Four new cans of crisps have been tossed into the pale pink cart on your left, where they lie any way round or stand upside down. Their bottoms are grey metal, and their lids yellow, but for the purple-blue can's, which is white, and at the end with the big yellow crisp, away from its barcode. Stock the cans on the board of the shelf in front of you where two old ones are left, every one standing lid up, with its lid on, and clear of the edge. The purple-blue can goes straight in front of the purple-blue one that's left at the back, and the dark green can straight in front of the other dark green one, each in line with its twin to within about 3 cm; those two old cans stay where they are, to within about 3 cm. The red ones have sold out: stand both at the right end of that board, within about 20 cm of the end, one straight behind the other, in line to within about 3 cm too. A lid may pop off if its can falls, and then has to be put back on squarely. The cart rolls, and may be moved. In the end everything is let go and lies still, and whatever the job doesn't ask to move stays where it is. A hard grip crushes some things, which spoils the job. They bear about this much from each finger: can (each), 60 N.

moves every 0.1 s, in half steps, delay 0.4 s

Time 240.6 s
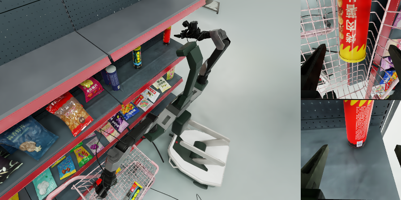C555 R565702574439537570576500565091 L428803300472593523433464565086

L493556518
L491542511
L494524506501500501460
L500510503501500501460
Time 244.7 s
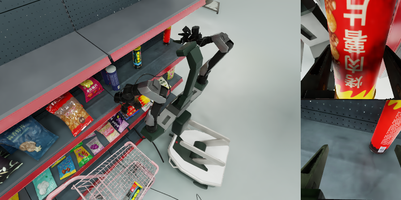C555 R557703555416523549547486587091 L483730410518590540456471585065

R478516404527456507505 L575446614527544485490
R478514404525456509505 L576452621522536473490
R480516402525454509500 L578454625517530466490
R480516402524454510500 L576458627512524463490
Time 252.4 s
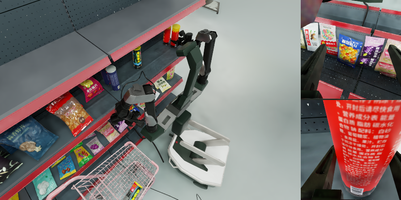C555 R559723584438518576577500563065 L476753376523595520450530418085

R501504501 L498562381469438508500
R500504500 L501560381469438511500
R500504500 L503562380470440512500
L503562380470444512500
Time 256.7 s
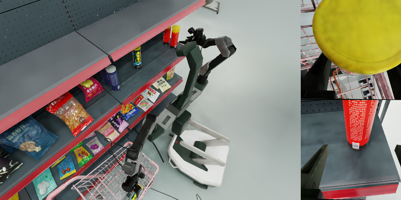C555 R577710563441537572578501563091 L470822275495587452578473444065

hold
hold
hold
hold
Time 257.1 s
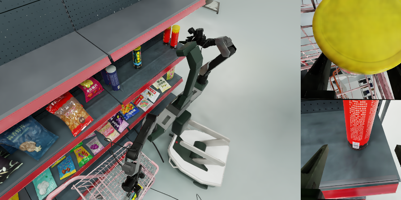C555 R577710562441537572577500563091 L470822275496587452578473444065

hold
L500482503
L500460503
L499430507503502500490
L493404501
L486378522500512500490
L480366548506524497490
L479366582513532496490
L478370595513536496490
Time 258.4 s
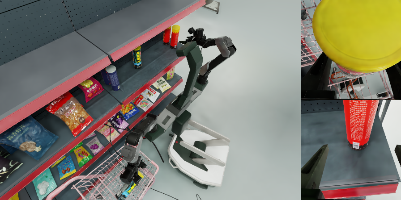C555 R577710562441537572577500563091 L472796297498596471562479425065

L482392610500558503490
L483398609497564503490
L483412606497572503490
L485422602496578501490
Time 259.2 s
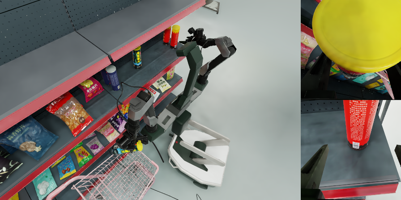C555 R577710562441537572577500563091 L470762344493599491484490402065

L488452579499588507490
L489454580500588508490
L492454581503588511490
L493456582506590511490
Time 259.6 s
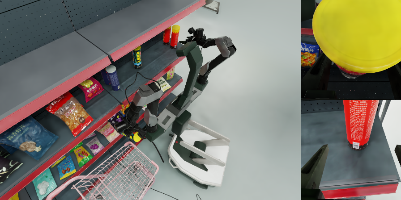C555 R577710562441537572577500563091 L470753362494600495430493429065

L495456583508588514490
L496456588510588516490
L500454592513586519490
L503452595515586521490
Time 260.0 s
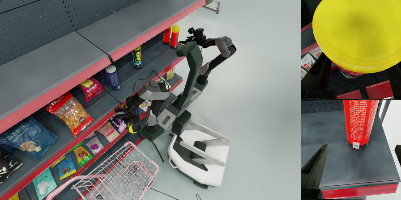C555 R577710562441537572577500563091 L470746377493600502402493484065

L506450598517586523490
L510448599520584523490
L513444605521584524490
L514442606522582526490
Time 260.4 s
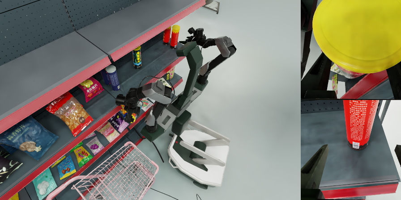C555 R577710562441537572577500563091 L472739394491599514410486542065

L517440612525580529490
L519438616527578530490
L524434622528576534490
L527430625531572534490
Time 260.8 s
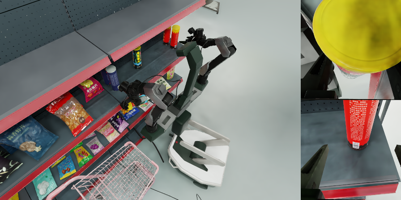C555 R577710562441537572577500563091 L475730413491595529451470582064

L528426629531568537490
L528424632531562540490
L531424635532558541490
L534426635532556544490
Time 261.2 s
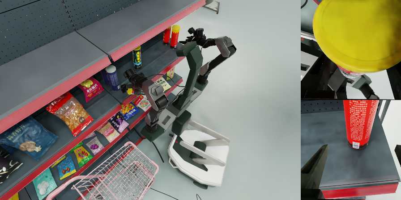C555 R577710562441537572577500563091 L479720435493588547505453588064

L533430630529552550490
L533432630529550553490
L530440625526546558490
L528450621523542564490
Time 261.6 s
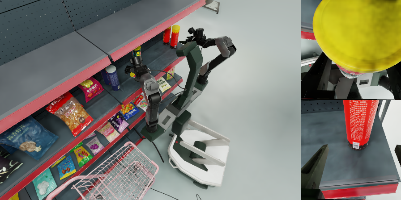C555 R577710562441537572577500563091 L484709460492577563554450568064

L527468605519536560490
L524478596516530554490
L516498565514518537490
L511512543513510519490
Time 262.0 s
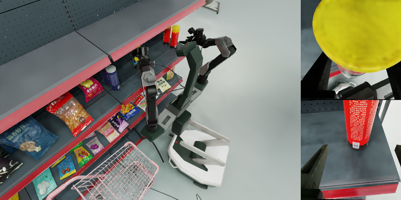C555 R577710562441537572577500563091 L489701483485564576589475538064

L504514516510504507490
L500510506510500502490
L501496501510500502490
L501494501508502500490
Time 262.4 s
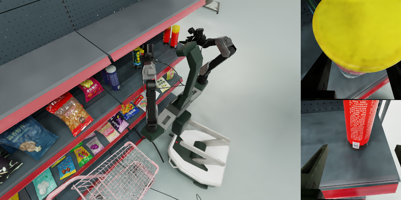C555 R577710562441537572577500563091 L491704497480555581597500524064

L503492500
L501490499
L503490500
L503488500
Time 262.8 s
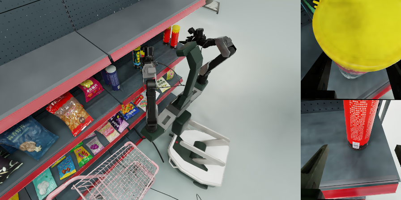C555 R577710562441537572577500563091 L491708498479553582597501524064

L503488500
L503488500
L503488500
L503490500
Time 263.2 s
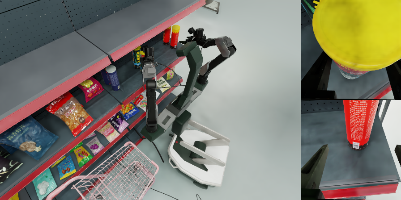C555 R577710562441537572577500563091 L491708498479552583597501524064

L503492500
L500494500
L500494500
L500494500
L500496500
L500496500
L500496500
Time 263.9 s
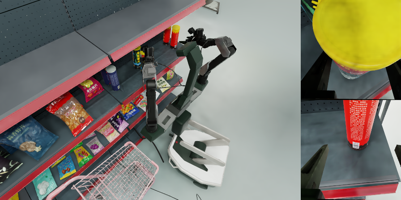C555 R577710562441537572577500563091 L492708498480552583597500523064

L500496500
L499496501
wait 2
L500502500
L500508500
L500508500499500501528
L500506500497500500528
L499506499497500500523
L500512497497500500505
L500514497
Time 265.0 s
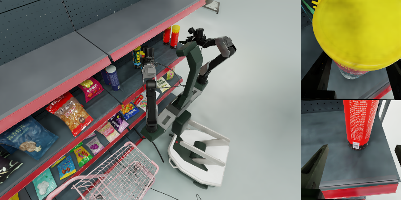C555 R577710562441537572577500563091 L492708498480551583597500523068

L500514497
L499512499
L505496476
L512482455
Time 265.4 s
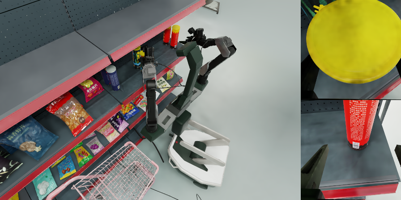C555 R577710562441537572577500563091 L492707498480550584597500523091

L518466424
L521456404
L504470376506502500500
L486480360511504500500
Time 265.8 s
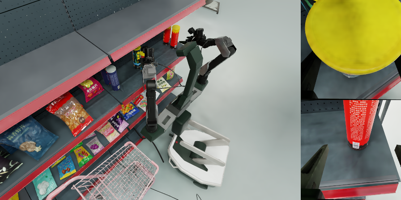C555 R577710562441537572577500563091 L492708494480553583597500523091

L470490361514502503500
L462492372518498504500
L469496405517496503500
L477498430513494502500
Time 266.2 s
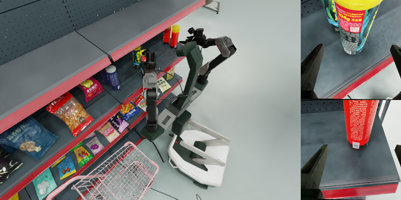C555 R577710562441537572577500563091 L494703473482551584598500521091

L489496466507498501500
L496498487
hold
hold
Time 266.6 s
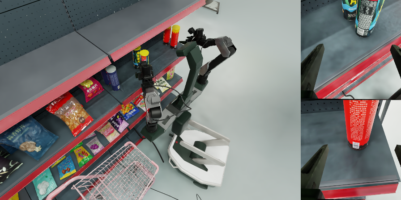C555 R577710562441537572577500563091 L488702453480542589598500522091

hold
hold
hold
hold
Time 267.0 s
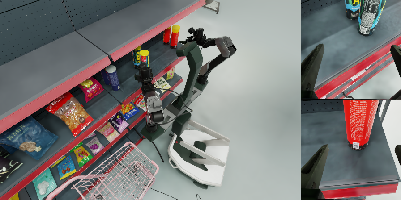C555 R577710562441537572577500563091 L487702452479541589597500522091

hold
hold
hold
hold
hold
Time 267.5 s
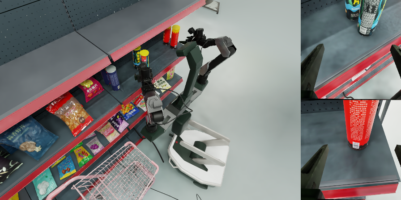C555 R577710562441537572577500563091 L487702452480541589597500522091

hold
hold
hold
hold
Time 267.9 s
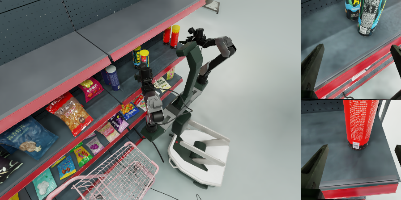C555 R577710562441537572577500563091 L487702452480541589597500522091

done
